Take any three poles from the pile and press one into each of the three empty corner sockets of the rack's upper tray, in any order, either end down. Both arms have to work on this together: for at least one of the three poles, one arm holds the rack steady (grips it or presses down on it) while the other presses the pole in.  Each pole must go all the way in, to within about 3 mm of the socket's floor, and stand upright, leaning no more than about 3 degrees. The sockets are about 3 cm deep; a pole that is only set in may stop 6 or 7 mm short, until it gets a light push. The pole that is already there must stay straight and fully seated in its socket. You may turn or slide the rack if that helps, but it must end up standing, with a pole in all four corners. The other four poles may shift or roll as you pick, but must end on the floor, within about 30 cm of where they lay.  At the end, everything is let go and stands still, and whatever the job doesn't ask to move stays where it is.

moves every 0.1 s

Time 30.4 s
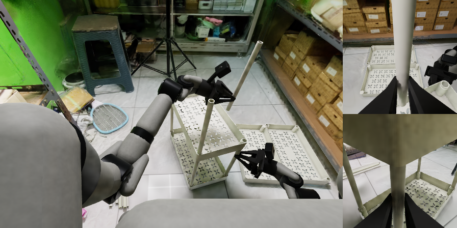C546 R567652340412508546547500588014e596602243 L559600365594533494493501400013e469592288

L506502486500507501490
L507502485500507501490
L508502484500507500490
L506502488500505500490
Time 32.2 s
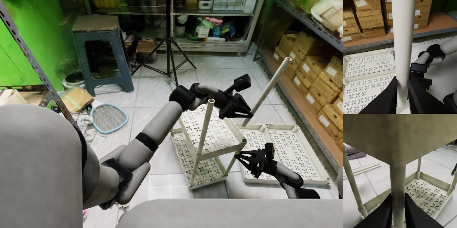C546 R567652340412508546547500588014e596602243 L569601346591534475473502404013e469593286

L508509478
L505507487
L503509492
L502513494501499501490
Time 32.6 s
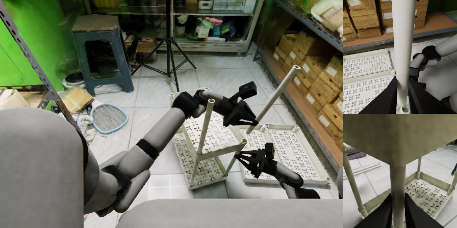C546 R567652340412508546547500588014e596602243 L571604339590535474472501404013e468596283

L503514492
L502509495
L501507500
L500508502
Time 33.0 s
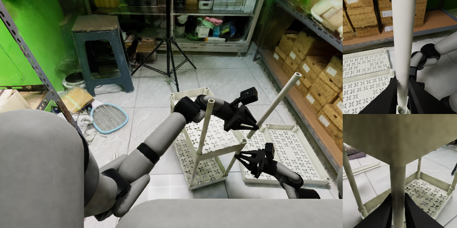C546 R567652340412508546547500588014e596602243 L572606337590535474472502404013e468597281

L500510501
L500512501
L500511501
L500508501
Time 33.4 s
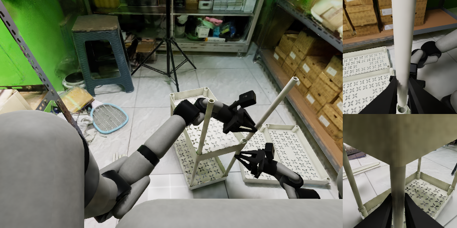C546 R567652340412508546547500588014e596602243 L572609337590535474472502404013e468597281

L500505501
L501503501
L501503501
L500503501
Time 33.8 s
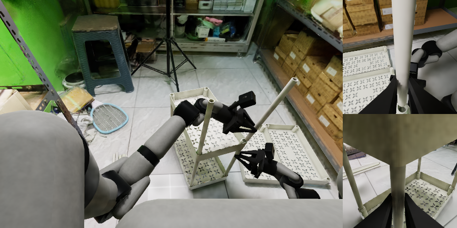C546 R567652340412508546547500588014e596602243 L572610337590535475472502404013e468597281

L500503500
L500502500
hold
L497504502
L495506503
L492508503
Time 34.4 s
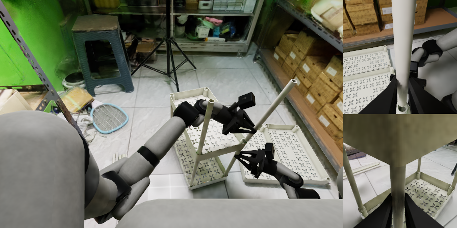C546 R567652340412508546547500588014e596602243 L572611337590535475472502404013e468597280

L492507503
L495508503
L498509501
L499510501499501499490
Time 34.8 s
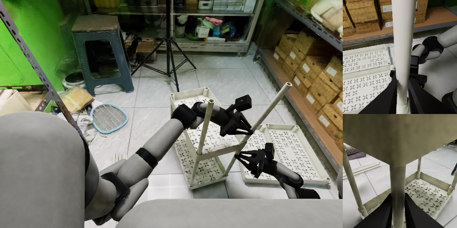C546 R567651340412508546547500588014e596602243 L571614338590535475472502404013e467598280

L499511501498500498490
L498511502498500497490
L498509502498500496490
L498511502498499497490
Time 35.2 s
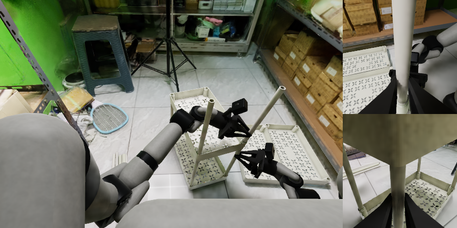C546 R567651340412508547547500588014e596602243 L570617338592530474472503404013e468599279

L498512501498499498490
L498513501
L497514501498500499490
L496515500497500501490
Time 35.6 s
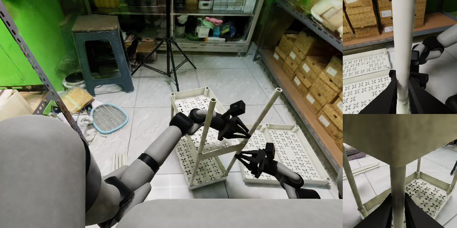C546 R567651340412508547547501588014e596602243 L571618338592527473471504404013e470600278

L496516500496499503490
L496517501497499504490
L495518501497499504490
L495518501498499504490
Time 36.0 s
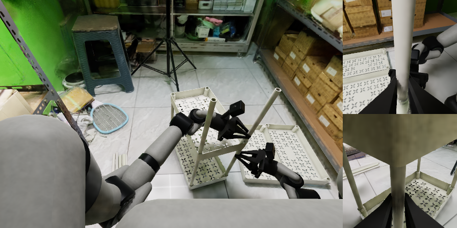C546 R567651340412508547547501588014e596602243 L571619338592527472471502404013e470599278

L494520500498498504490
L493523500498498504490
L493524500498498505490
L493523500498498505490
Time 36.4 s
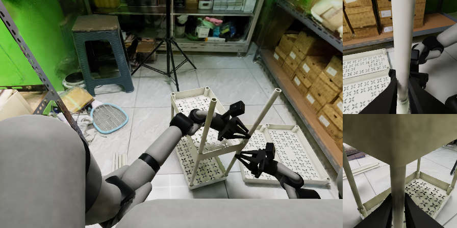C546 R567652340412508547547501588014e596602243 L571619338592527472471503404013e470599278

L493523501497498505490
L493524501497498505490
L493523500497498505490
L492523500497498505490
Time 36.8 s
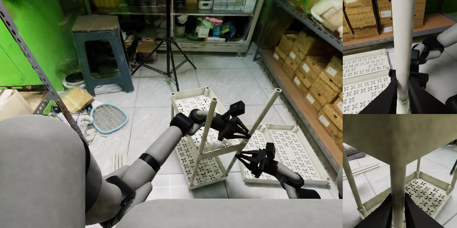C546 R567652340412508547548501588014e596602243 L571619338592526472471503404013e470599278

L492523500497498505490
L492524500497498505490
L492523500497498505490
L496509499499499503490
L499494499501499500490
L500493499
L501494499501500500524
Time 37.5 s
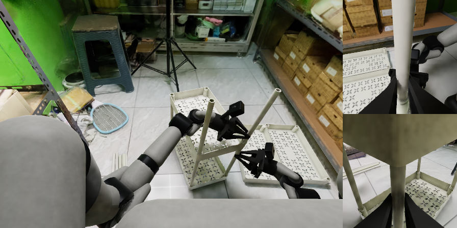C546 R567652340412508547547500588014e596602243 L570619338592528474472502404015e469600278

L501495499501501500524
L489487503500500499520
L476481509
L476484510
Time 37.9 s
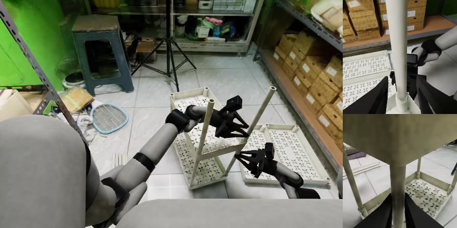C546 R567652340412508546547500588014e596602243 L566613340593526474473504404036e467599277

L478491518500495501500
L480491524499491501500
L479490528499489500500
L481494531499487500500
